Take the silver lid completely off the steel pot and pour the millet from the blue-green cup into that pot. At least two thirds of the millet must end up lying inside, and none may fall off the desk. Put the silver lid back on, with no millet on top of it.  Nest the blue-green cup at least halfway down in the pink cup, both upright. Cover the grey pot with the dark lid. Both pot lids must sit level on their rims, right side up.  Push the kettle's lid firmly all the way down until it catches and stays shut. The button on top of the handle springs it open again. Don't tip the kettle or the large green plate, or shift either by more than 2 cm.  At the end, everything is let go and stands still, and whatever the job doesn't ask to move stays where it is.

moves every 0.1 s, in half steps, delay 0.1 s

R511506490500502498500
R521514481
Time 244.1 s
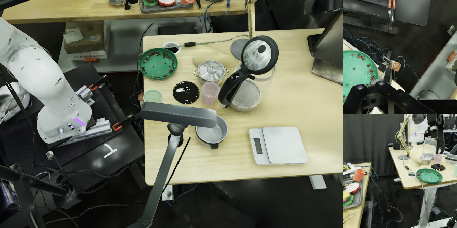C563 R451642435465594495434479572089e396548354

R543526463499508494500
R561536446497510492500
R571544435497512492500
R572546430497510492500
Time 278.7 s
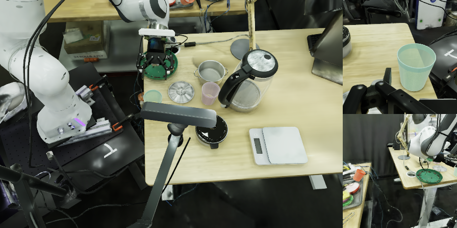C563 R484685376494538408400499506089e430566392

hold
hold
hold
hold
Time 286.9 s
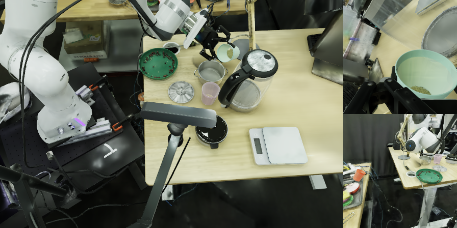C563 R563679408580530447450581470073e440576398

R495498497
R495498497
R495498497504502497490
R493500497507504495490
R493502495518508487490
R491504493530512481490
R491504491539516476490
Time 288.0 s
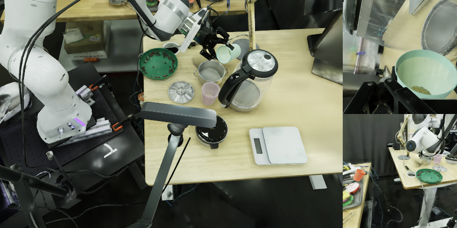C563 R562679406579530447462593495073e440575397

R486504488546516469490
R486502488546516469490
R486500488544514469490
R486500490542514469490
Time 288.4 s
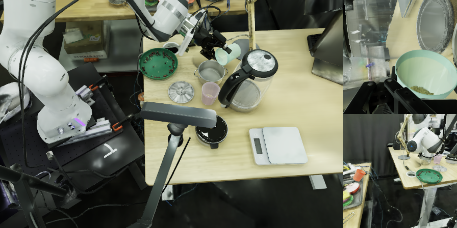C563 R560680404579530446477595520073e439574397

R486500490542512469490
R487500492540512470490
R487498492538510472490
R487498494536510472490
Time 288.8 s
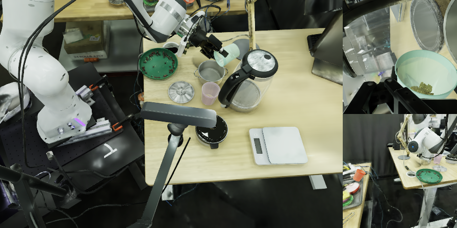C563 R558680403579530446493591540073e438573396

R487498494536510472490
R487498494536510472490
R487498494536510472490
R489498494531508477490
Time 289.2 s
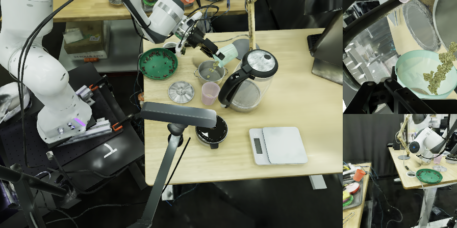C563 R555681401579530446507582556073e438572396

R491498495525506480490
R495498497516504485490
R498498500509500491490
R500498502505498495490
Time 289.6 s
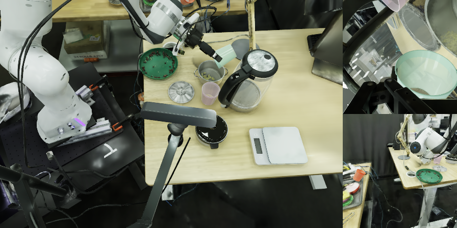C563 R554681400579530446516574565073e437571395

hold
R502498502
hold
hold
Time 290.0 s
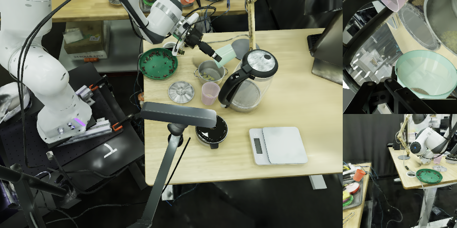C563 R554680401579529446517573566073e437571395

hold
hold
hold
hold
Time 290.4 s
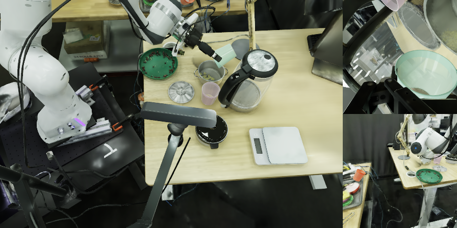C563 R554680401580529447517573566073e437571395

R502502500482494513490
R502502500463488526490
R502502500438478542490
R502500500419472555490
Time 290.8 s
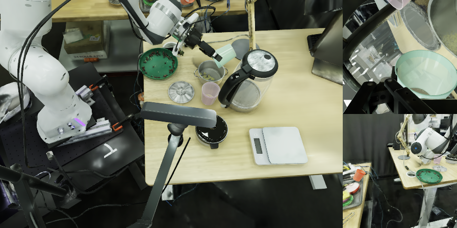C563 R554680401580529447510580559073e437571395

R502502500410468562490
R502500500405466565490
R503498504429476551490
R503494508453484535490
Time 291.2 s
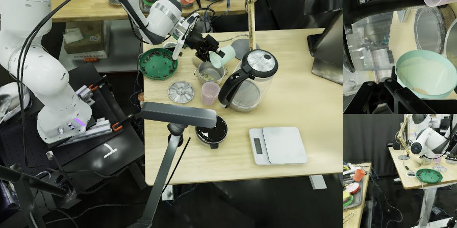C563 R554680401580529447479596520073e437571395

R502486516464490532490
R502478524465492534490
R501472530463492538490
R502470538464492540490
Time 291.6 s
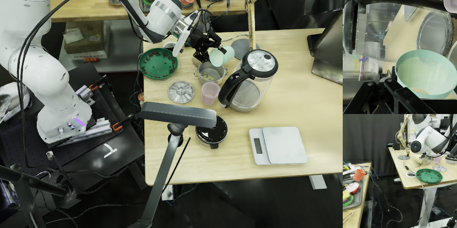C563 R554678402579530447463593498073e436570394

R502472538462492542490
R501474536462494542490
R501478534460494542490
R501480530460494542490
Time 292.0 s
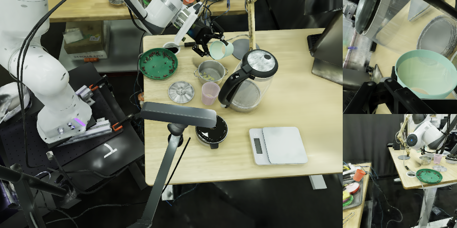C563 R554673407576535445447582479073e434568393

R500484528460494542490
R500486526460496542490
R501488522460496542490
R501492522460496542490
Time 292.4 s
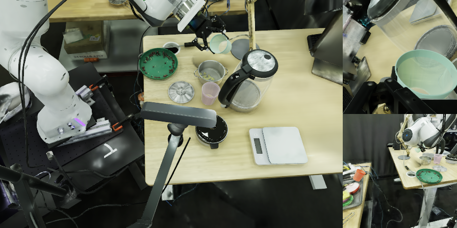C563 R554669410572537442435565461073e434568393

R503496520460496542490
R503502520460496544490
R505508518460496544490
R507512517460496544490
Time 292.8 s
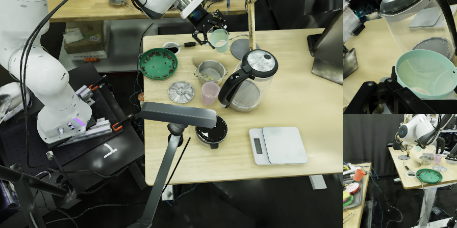C563 R553666413568538437427542446073e434568394

R507516517460496544490
R506518515462496544490
R506520515466498540490
R506522513469498537490
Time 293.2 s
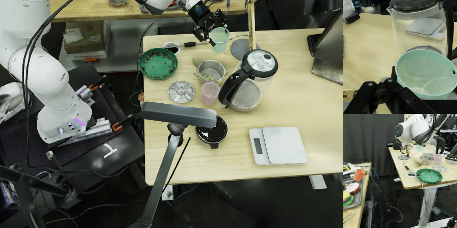C563 R553665414564537433424517437073e435570395

R506524511480502527490
R505524509489504518490
R505522507494506513490
R503522508498506510490
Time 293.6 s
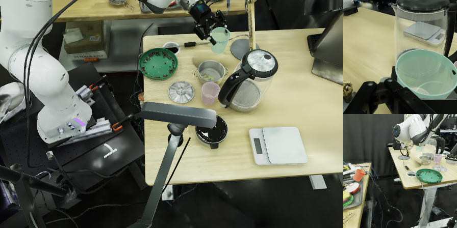C563 R554665414562536431425503434073e436572397

R501522508500506510490
R501522508499506508490
R503518508499504506490
R505512507
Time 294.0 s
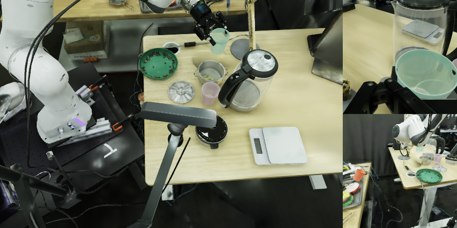C563 R553667415560537429424500435073e437573397

R505506505
hold
hold
R498496498
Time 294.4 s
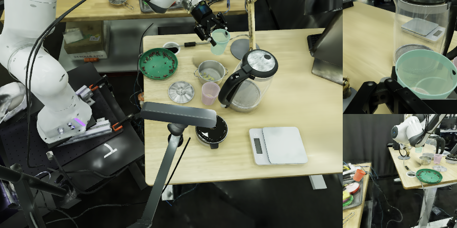C563 R554668415559538429423499436073e439575398

R496496499
R496498499
R496498499
R496498499
R496498499
R495498497
R495498497
R493498483
R491498467
R485500440
R483500416
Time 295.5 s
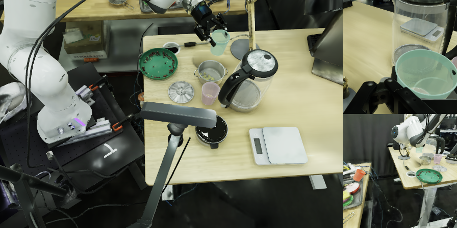C563 R554669414558538428423498436073e438574398

R484500407500498498490
R483500403
R481502404504494497490
R479502404504494497490
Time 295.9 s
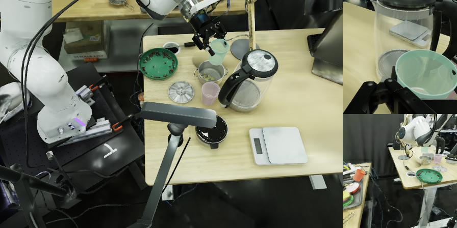C563 R551669400556537426422495438073e437570393

R483500428506494497490
R483500428506494497490
R484500423505494495490
R483502414503494495490
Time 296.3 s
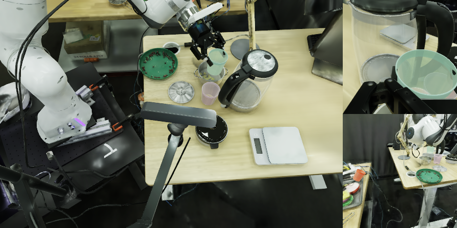C563 R549669388556537426422494438073e435566388

R488504431503494495490
R486506433506494497490
R489506441506494497490
R489504443506494497490
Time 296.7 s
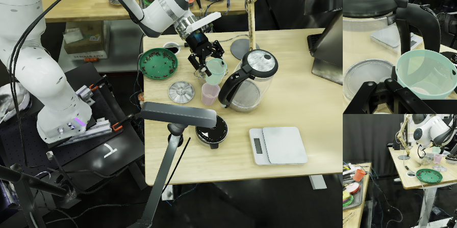C563 R546670377556536425422493438073e434563383

R493504456505494495490
R495508466505494495490
R496512474505494495490
R500512484505494495490
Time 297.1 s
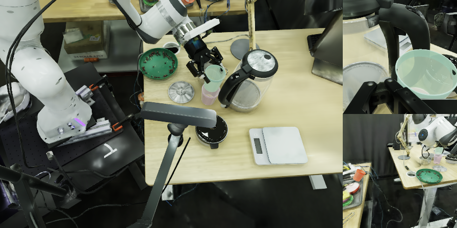C563 R545671370556536425422493438073e433561381

R502516490506496497490
R505516495506496497490
R508514497505496495490
R508518497505496495490
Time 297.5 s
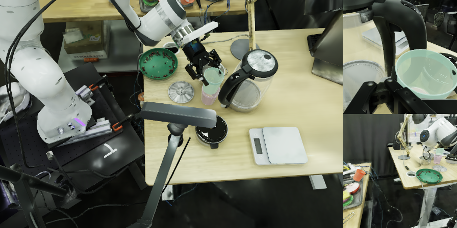C563 R544672369556536426422493438073e433561380

R510524497505496495490
R512526498503496495490
R512526498503496495490
R514524498503494495490
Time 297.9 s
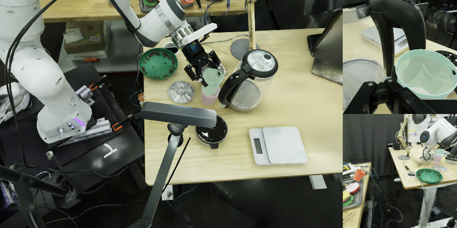C563 R543674368556537426422493438073e433561381

R514518500503494495490
R514516500503496495490
R514514500505496495490
R514514500505496495490
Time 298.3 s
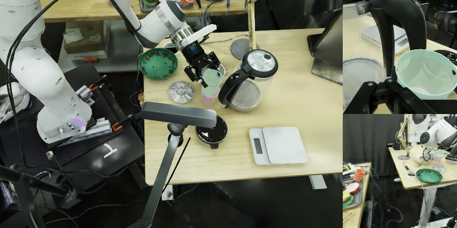C563 R543675368556536426422493437073e434562381

R514514500505496495490
R514514500505496495490
R510514499
R508512497
R504504499
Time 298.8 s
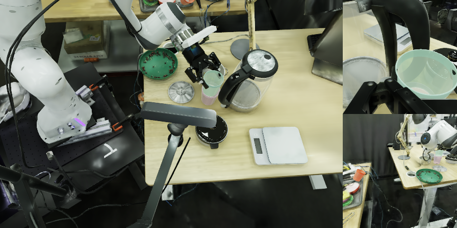C563 R544677368558537428423496436073e435562381

R504496499
R502492502
R502492502
R502492502
R502492502
R500494502
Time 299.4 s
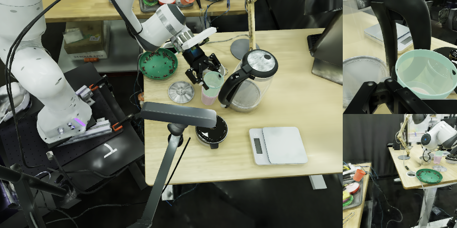C563 R545678368559537428423496436073e435563382

R500494500
R498496500
R498496500
R498502500
R498508500
R496522503
R496536503
R497554505
R499568506
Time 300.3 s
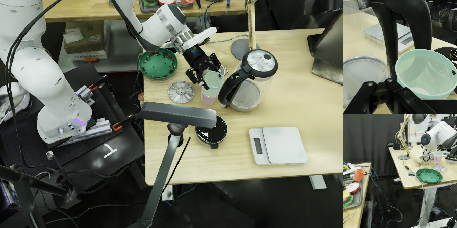C563 R545678368558537428423496436073e436563382

R501564508
R503556510
R505540509
R507526509
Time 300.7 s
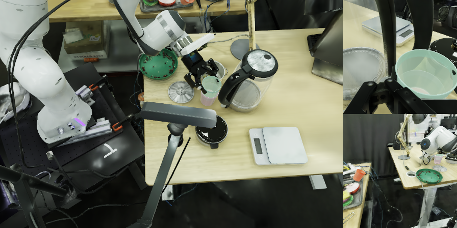C563 R544685368558537428423496436073e438566385

R507518509
R505514509
R505514507
R503514508
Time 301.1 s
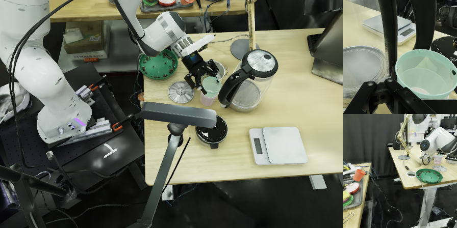C563 R544686368558537428423496436073e439567386

R503514506500500500517
R503510504500500500517
R502506502500500500517
R502502500500500500510
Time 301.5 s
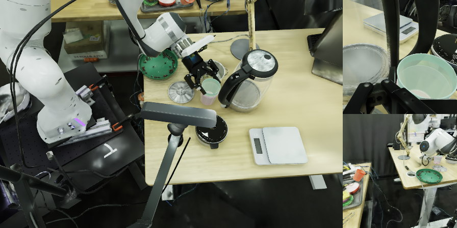C563 R545688369559537428423496436083e440568387

R491490509
R481482521
R461468538
R443452549502504502500
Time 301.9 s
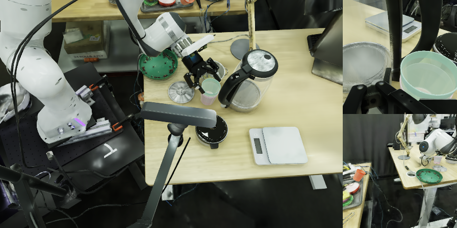C563 R545688371559537429424496435089e440568387

R436448546502506502500
R418460533509514507500
R405476514518522511500
R403492498525530516500
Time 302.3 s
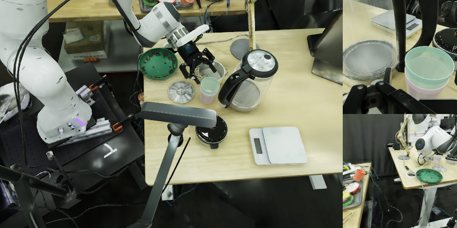C563 R539685380558540429422501437089e436566387

R407498490529532520500
R419504488534532521500
R428508489536532521500
R438510489537532521500
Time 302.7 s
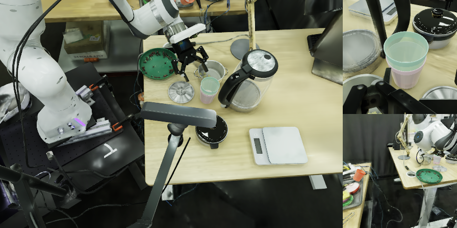C563 R529686381544553428413505451089e433562384

R444512490539530520500
R454506493529520518500
R458506492529520518500
R457506496531522518500
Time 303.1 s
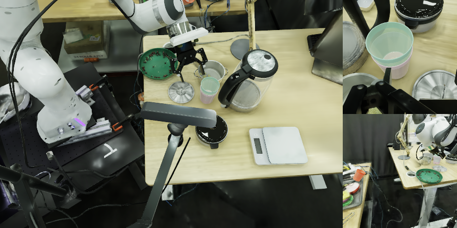C563 R525688380531567432407507465089e432560380

R459504498525518516500
R463504497529520516500
R464506499533522517500
R466508501537526519500
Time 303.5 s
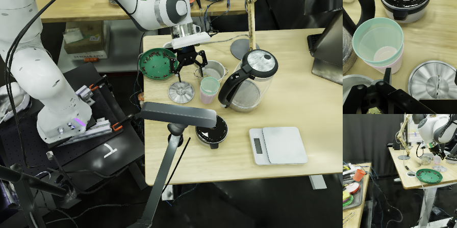C563 R523690380520576439403507477089e432559377

R470506501539528520500
R474502502537526519500
R480498503535522515500
R482496505524512511500
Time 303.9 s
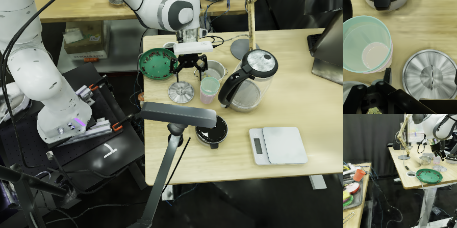C563 R520692380506587451400503493089e432558374

R483494507515506508500
R481494509509500507500
R481494511507498507500
R481494509507498507500
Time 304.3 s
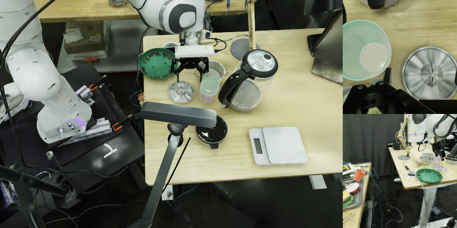C563 R520693380502590456400502498089e433558372

R483494507507498507500
R486492502505498505500
R488494498
R487496496
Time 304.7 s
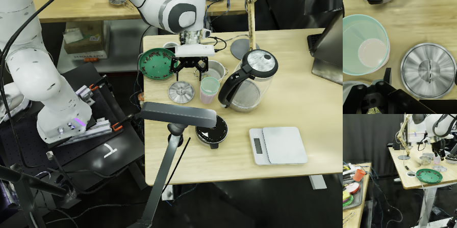C563 R520692381501591459400500497089e432558372

R487498496
R491500497
R496500499
hold
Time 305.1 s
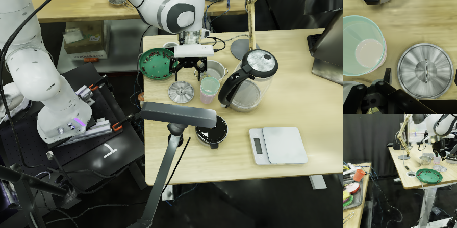C563 R518692381500591459400499497089e431557371

hold
hold
R492516499500500500480
R484534498502500500480
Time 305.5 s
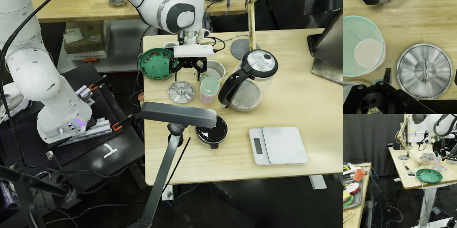C563 R518692381500591459400499497087e431557371

R473560498506498499460
R469582499508498499462
R479570497508500497471
R492562499504502497479
